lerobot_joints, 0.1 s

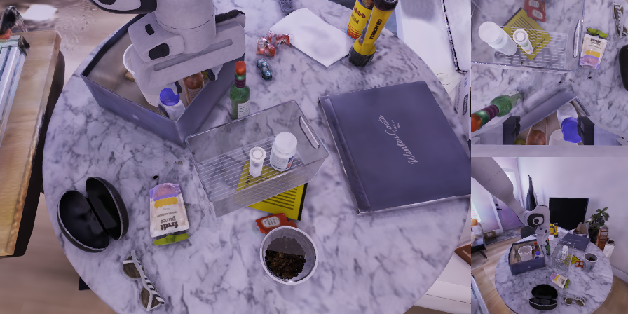R joints 21 19 -24 -127 11 143 101, 544 -27 204, -3 -1 -100, -92 -39 3, 60. Camera 593 -433 670, 3 45 -89, 100 -7 0
{"j1.pos": 21.1, "j2.pos": 19.3, "j3.pos": -23.5, "j4.pos": -127.1, "j5.pos": 11.4, "j6.pos": 142.9, "j7.pos": 101.3, "grip.pos": 77}

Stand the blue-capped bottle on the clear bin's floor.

{"j1.pos": 26.9, "j2.pos": 10.9, "j3.pos": -26.7, "j4.pos": -139.2, "j5.pos": 9.4, "j6.pos": 148.5, "j7.pos": 119.7, "grip.pos": 80}
